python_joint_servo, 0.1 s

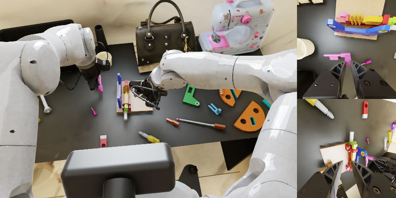R joints 7 -55 -34 -93 -16 -18 28, 471 -26 102, 20 44 -88, 7 89 46, 22. L joints -18 -94 85 -57 -96 9 -47, 542 149 82, 4 -4 -100, -99 -11 -4, 18. Camera 0 -27 856, 51 -4 -86, -7 -100 0
right.servo_j([0.116, -0.965, -0.588, -1.617, -0.287, -0.313, 0.486])
right.gripper.move(0.022)
left.servo_j([-0.314, -1.632, 1.486, -0.990, -1.674, 0.157, -0.828])
left.gripper.move(0.018)

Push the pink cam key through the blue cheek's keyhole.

right.servo_j([0.208, -0.794, -0.641, -1.764, -0.350, -0.304, 0.547])
left.servo_j([-0.337, -1.662, 1.543, -1.047, -1.440, -0.143, -0.741])
left.gripper.move(0.000)
